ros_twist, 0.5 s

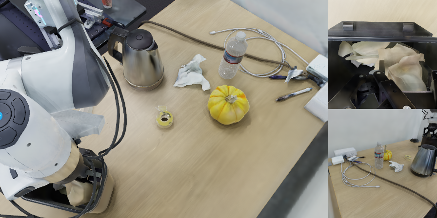R 599 -352 140, -1 0 -100, 87 50 -1, 53. Camera 825 -312 743, -30 34 -89, 75 66 0

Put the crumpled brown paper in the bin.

twist: {linear: {x: 0.002, y: -0.001, z: -0.003}, angular: {x: 0.00, y: 0.00, z: 0.00}}
gripper: {position: 0.015}
